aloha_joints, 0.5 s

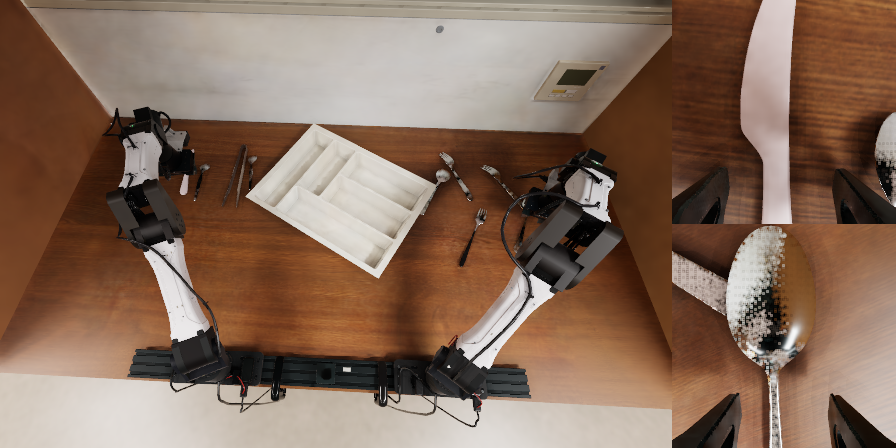R joints -35 140 120 -60 -2 -11, 423 -545 32, 14 -7 -99, -42 -91 1, 43. L joints 22 154 144 -62 5 18, 541 470 14, 29 3 -96, 8 -100 -1, 51. Camera -29 -22 819, 45 2 -89, 5 -100 0
[0.393, 2.688, 2.519, -1.078, 0.086, 0.317, 0.55, -0.612, 2.450, 2.097, -1.054, -0.030, -0.194, 0.46]

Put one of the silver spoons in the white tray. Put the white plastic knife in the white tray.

[0.397, 2.682, 2.498, -1.076, 0.090, 0.319, 0.55, -0.612, 2.487, 2.080, -1.055, -0.033, -0.202, 0.45]
